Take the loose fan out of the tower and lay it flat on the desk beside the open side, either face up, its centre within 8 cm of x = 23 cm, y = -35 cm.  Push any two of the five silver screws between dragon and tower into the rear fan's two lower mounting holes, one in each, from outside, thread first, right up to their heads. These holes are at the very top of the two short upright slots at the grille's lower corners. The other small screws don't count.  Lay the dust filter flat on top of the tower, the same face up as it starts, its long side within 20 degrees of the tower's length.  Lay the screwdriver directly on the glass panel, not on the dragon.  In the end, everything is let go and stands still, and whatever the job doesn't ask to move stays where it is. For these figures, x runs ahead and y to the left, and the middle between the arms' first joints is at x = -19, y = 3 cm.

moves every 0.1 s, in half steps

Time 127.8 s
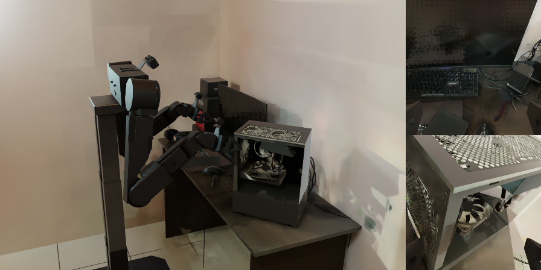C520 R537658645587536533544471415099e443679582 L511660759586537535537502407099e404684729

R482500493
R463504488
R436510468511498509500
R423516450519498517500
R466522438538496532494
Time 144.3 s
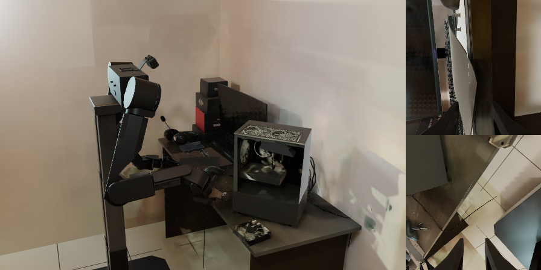C520 R513710622532582549456558432021e426674577 L468741783598518513482598498030e386673751

hold
L500498500
L502498500
L504496500500500498489
L504494500502500496489
L506494500502500494485
L508498500500500496492
L506496500500498494494
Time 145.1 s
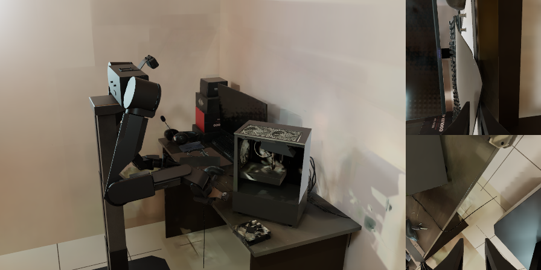C520 R513710622532582549456558432021e426674577 L469739783598514513486599499009e388674750

L502490500501500490500
L502490500501500490500
L502492500499498490500
L496476500499498488495
L490464499501498488495
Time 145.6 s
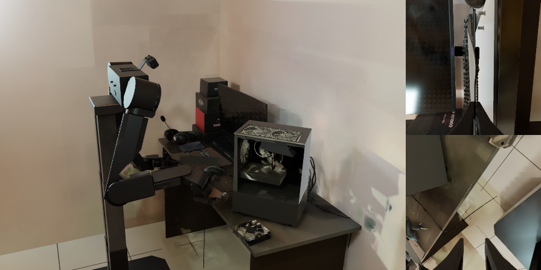C520 R513710622532582549456558432021e426674577 L470734783599503514497600499002e388674749

L486442495503502486500
L476436493503502488500
L481410489503504490500
L495390478503508490499
L511364453506516492499
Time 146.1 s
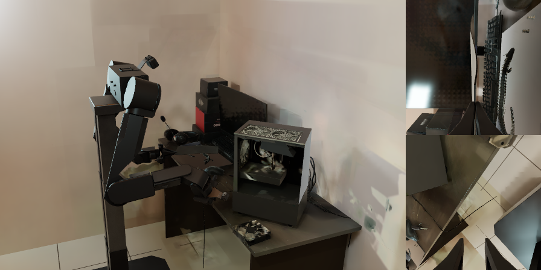C520 R513710622532582549456558432021e426674577 L466718781599497514503600499001e372668750

L521354447504516494499
L525340438504518492499
L525344438504518494499
L526350428504518494499
L528356422504518494499
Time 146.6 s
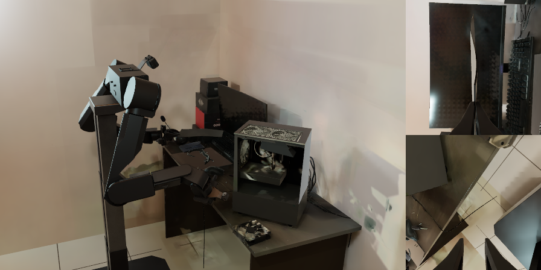C520 R513710622532582549456558432021e426674577 L472686769600497505503600499001e357654757

L533364410502518494499
L537372404502518496499
L542382393502518494499
L545390385502518494499
L551398381500518494499
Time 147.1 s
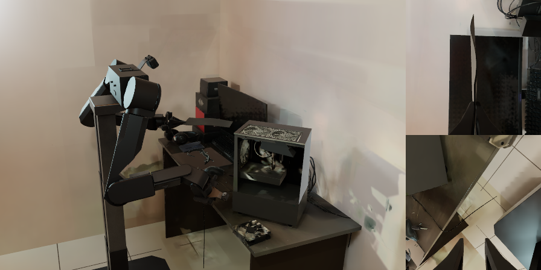C520 R513710622532582549456558432021e426674577 L482663748600500495500600499001e360651763

L553392381501518490499
L553398381501518490500
L551402381500518492499
L553404383500516492499
L555404383497516490500
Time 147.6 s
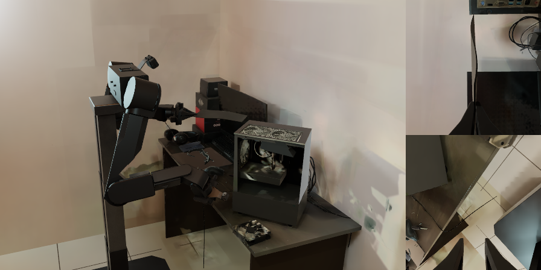C520 R513710622532582549456558432021e426674577 L497644723599501485499600501001e384663764

L561416380495516490499
L563428382498516492499
L572448386500514496499
L578460389498514496499
L588484395500510500499
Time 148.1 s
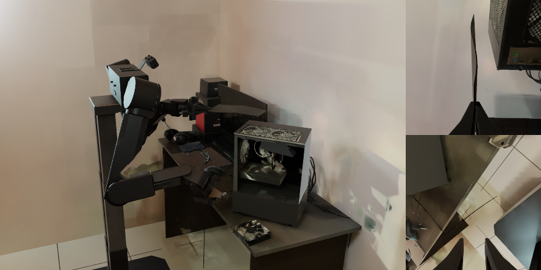C520 R513710622532582549456558432021e426674577 L515631695597497474503600499001e423673751

L597504402502506504499
L598508398502508504499
L599508402502508504499
L584520423502506506500
L571532444
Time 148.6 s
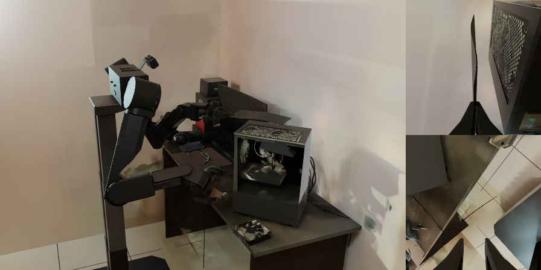C520 R513710622532582549456558432021e426674577 L538631673595499469501600498001e448671737

L544538469
L525536487e512490507
L508516496e507492512
L502508498
L500506504
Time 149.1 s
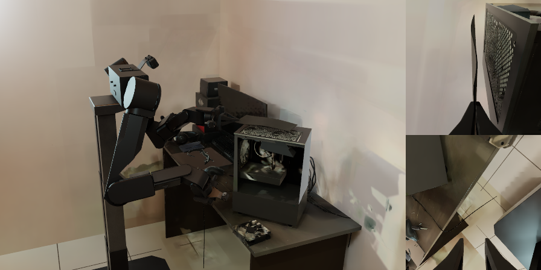C520 R513710622532582549456558432021e426674577 L542635670595500468499600499001e451670736

L500506502
L500506502
L500506502
L500504502
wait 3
L500508502
L500516502
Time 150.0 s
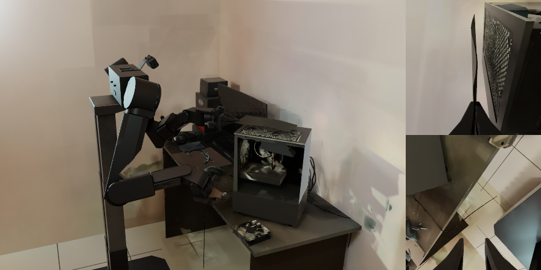C520 R513710622532582549456558432021e426674577 L542636670595500469500600500001e451670736

L502534502
L502548500
L500550500
L496544498500500506500
L496526498
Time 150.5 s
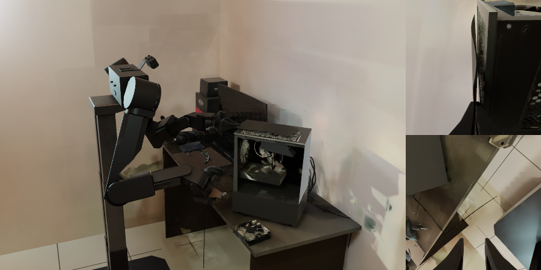C520 R513710622532582549456558432021e426674577 L543642671595499469501600501001e449671738

L496518498
L496518498498500504530
L496516498500500504530
L496516498500500504521e494502504
L496514498
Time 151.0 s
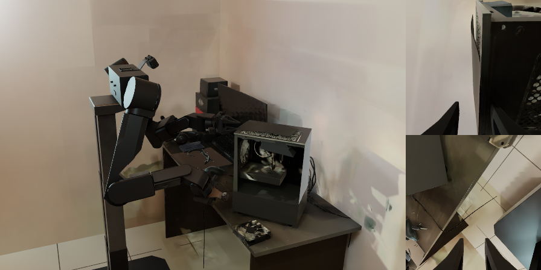C520 R513710622532582549456558432021e426674577 L543643671595500469501600501029e449671738

L496512498
L498506498
L498504498
L498504498
hold
